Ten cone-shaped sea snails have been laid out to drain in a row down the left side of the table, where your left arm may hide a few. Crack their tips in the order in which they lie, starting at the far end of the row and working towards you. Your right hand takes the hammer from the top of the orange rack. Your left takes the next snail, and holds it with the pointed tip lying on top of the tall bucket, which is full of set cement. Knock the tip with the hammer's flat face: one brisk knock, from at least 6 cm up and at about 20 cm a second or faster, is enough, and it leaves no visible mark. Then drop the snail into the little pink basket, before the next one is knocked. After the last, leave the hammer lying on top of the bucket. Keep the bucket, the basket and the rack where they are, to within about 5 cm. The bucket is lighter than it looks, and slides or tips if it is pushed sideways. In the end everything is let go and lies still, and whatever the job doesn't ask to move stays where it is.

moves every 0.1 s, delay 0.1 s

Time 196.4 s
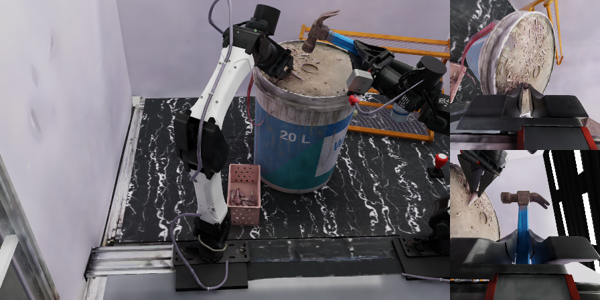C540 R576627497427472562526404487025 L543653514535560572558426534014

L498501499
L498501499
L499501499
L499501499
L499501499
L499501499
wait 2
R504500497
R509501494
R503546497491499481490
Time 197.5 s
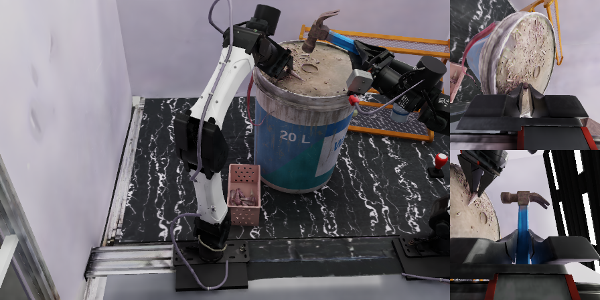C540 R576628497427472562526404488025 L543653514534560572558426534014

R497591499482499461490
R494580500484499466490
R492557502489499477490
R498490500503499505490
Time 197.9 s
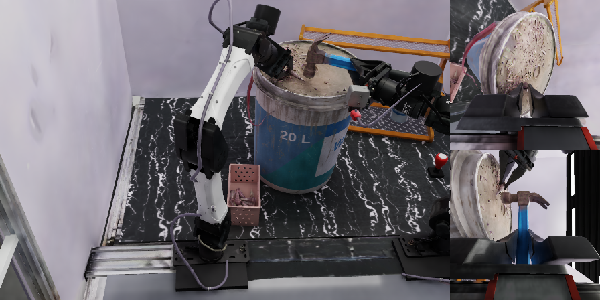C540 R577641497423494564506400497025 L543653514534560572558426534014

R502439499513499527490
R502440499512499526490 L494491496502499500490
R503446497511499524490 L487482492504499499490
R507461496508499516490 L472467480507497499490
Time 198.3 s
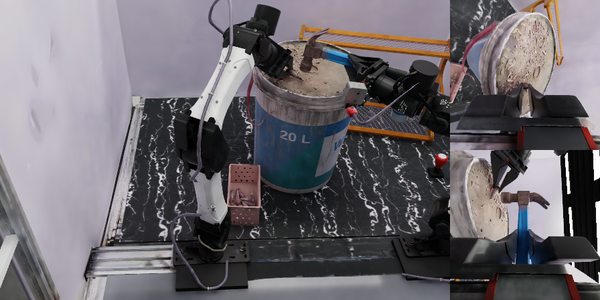C540 R575636498424484563515401493025 L543653514534560572558426534014

R508471496505499512490 L459454469511496498490
R506478497504500509490 L455453458512497499490
R505482497503500507490 L458455453514500499490
R505484498503500506490 L467477455510503503490
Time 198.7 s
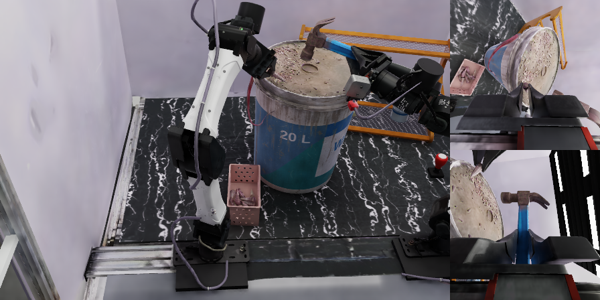C540 R576631497425476562522403489025 L528649505524561575561430537014

R504488498502500504490 L474499461506505507490
R503492499 L485529472500508511490
R502495499 L491552482495510513490
R502497499 L497566494494511515490
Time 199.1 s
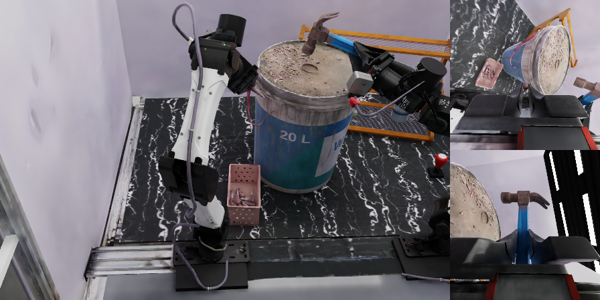C540 R576628497426472561526404488025 L516654490517565574570440537014

R502497499 L501569503496512514490
R502497499 L506569512499513512490
R501497499 L511567520502514510490
L516565526505514507490
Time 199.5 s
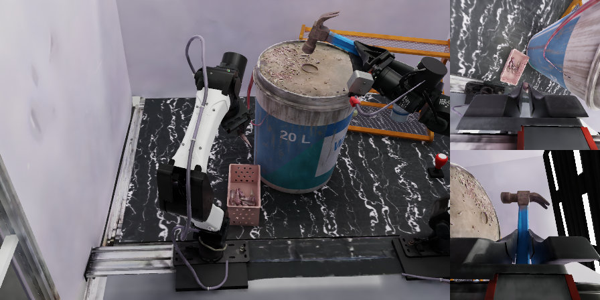C540 R577628497426471561527404487025 L511685484506582557585466540014

L520566530507513505490
R500503500 L521556532511510500490
R500503500 L522547533513507497490
R500503500 L522526533516504493490
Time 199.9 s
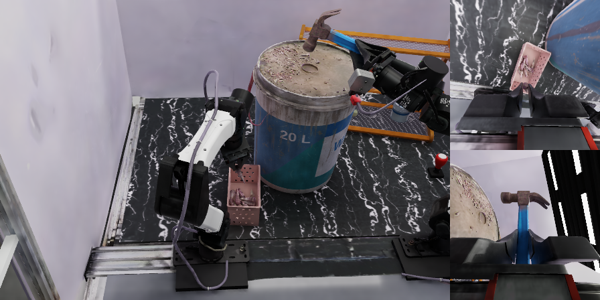C540 R577627497426471561527405487025 L510713483499589546593484532014

R499504500 L523512533517503491490
R499504501 L523496531517502489490
R498504501 L522488528515501489490
R499504501 L521484525514501489490
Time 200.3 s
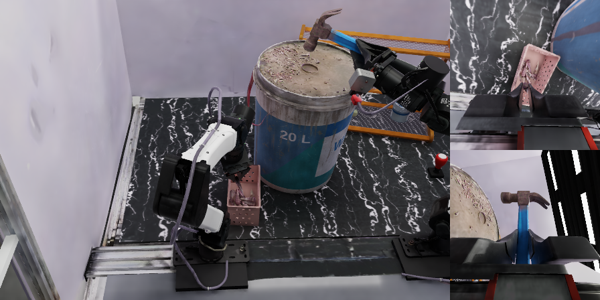C540 R577627496426470561527405487025 L510723485498588548595486529014

R499504501 L520484522512501489490
R499503501 L520485520511501489490
R499502501 L520486519510501490490
L519487517509501490490
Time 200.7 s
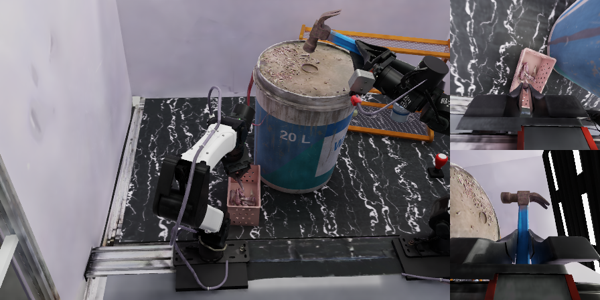C540 R577627496426471561527404487025 L511722487499586552594483529014

L516489514508501491490
L512491512506500493490
L508493509505500495490
L504496505503499498490
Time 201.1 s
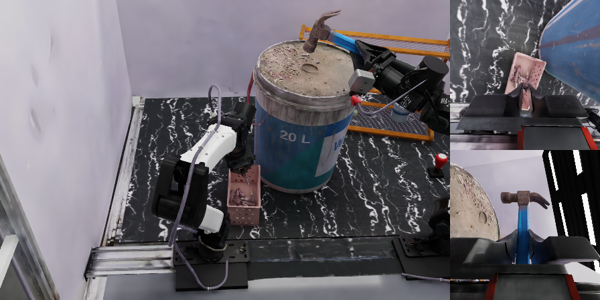C540 R577627496426471561527404487025 L514720490505582557593476526014

L502499502
hold
hold
L497501499
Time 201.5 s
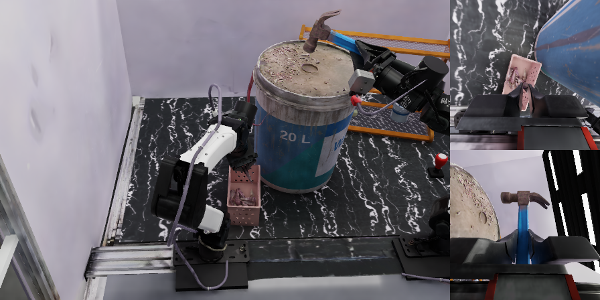C540 R577627496426471561527404487025 L516719491507581559593473526014

L497501499
L498501499
L498501499
L498501499
L498501499
L498501499
L498501499
L499501499
hold
